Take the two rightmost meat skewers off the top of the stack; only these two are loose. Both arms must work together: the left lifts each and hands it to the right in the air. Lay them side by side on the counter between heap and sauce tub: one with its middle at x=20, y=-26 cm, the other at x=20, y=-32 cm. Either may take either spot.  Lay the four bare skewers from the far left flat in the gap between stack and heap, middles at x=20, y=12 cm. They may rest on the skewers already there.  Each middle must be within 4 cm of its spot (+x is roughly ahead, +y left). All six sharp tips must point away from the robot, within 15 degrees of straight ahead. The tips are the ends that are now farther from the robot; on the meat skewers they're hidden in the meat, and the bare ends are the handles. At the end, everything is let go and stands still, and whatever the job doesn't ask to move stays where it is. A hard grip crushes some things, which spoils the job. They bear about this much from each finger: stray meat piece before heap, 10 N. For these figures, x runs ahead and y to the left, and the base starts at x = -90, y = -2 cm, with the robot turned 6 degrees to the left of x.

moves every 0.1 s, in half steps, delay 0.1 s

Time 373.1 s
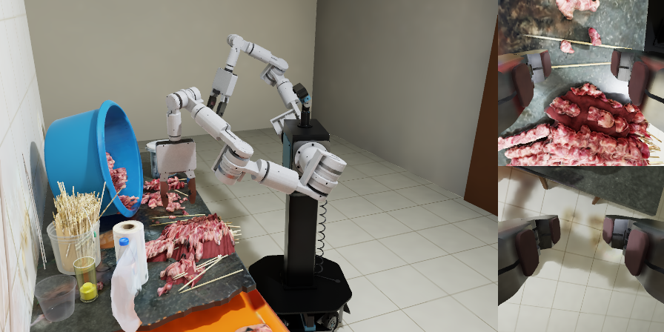C520 R447650860466594493446487583070e546584908 L425695674497599514597500525101e492624626 E500530

hold
R500500500500500500505
hold
hold
hold
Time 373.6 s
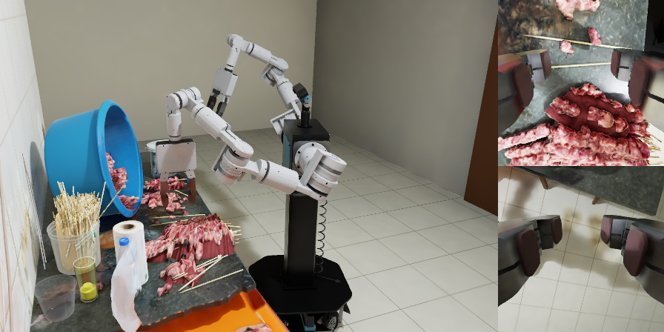C520 R447650860466594493446487583069e546584908 L425695674497599514597500525101e492624626 E500530

hold
hold
hold
R500500500500500500505
hold
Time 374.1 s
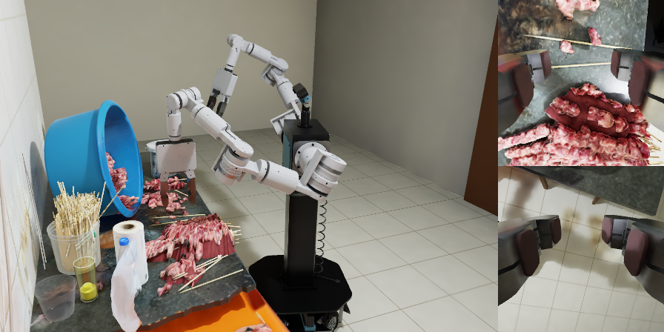C520 R447650860466594493446487583073e546584908 L425695674497599514597500525101e492624626 E500530

hold
hold
R500500500500500500505
hold
hold
